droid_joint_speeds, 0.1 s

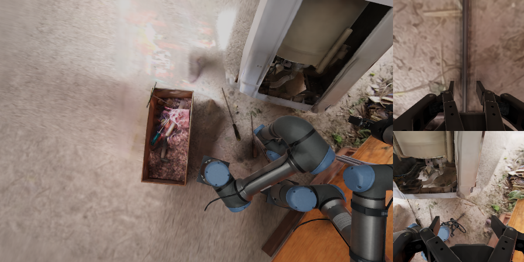R joints -72 -53 -113 -77 81 14, 370 -271 672, 48 -1 -87, 2 -100 2, 87. L joints -126 -142 -123 -5 90 10, 296 -174 22, -1 1 -100, -73 -68 0, 40. Camera 10 325 1456, 16 4 -99, 28 -96 1

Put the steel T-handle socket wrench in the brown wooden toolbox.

[0.00, 0.00, 0.00, 0.00, 0.00, 0.00, 0.00, 0.00, -0.05, 0.02, 0.03, 0.00, 0.00, 0.99]
